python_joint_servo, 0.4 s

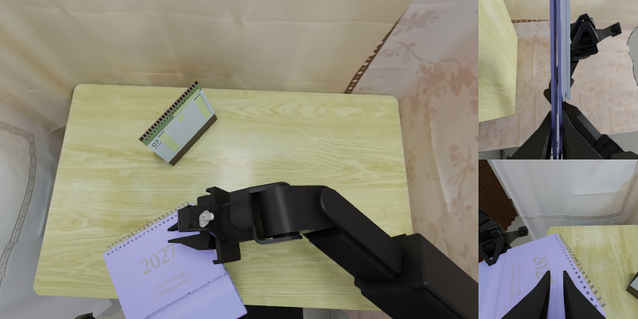R joints -56 21 58 -87 -82 40 49, 398 77 284, -20 91 -36, 98 14 -17, 14. L joints -35 -33 -7 127 118 -11 -27, 220 136 207, 62 -78 14, -6 13 99, 9. Camera 431 -21 671, 22 0 -98, 0 -100 0
right.servo_j([-0.980, 0.360, 1.017, -1.511, -1.430, 0.706, 0.847])
right.gripper.move(0.014)
left.servo_j([-0.612, -0.580, -0.124, 2.221, 2.051, -0.195, -0.476])
left.gripper.move(0.009)

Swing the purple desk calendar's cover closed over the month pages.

right.servo_j([-0.873, 0.420, 1.014, -1.558, -1.339, 0.750, 0.786])
right.gripper.move(0.015)
left.servo_j([-0.611, -0.580, -0.121, 2.221, 2.050, -0.199, -0.477])
left.gripper.move(0.000)
